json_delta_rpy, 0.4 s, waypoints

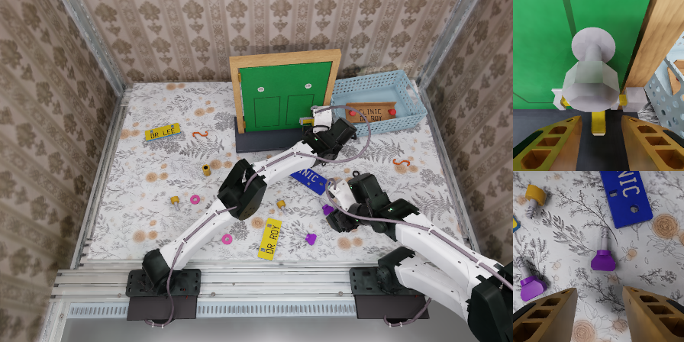R 182 -186 58, 38 32 -87, 61 -79 -3, 44. L 485 -147 64, 87 5 -50, 7 -100 1, 40. Camera -181 22 950, 49 3 -87, 0 -100 -3

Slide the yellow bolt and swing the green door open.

{"right": {"position": {"x": 11.8, "y": 5.4, "z": 7.9}, "rotation": {"roll": 2.0, "pitch": -4.2, "yaw": -2.1}, "grip": 0.48}, "left": {"position": {"x": 0.9, "y": 0.6, "z": -0.7}, "rotation": {"roll": 0.4, "pitch": 0.3, "yaw": -0.4}}}
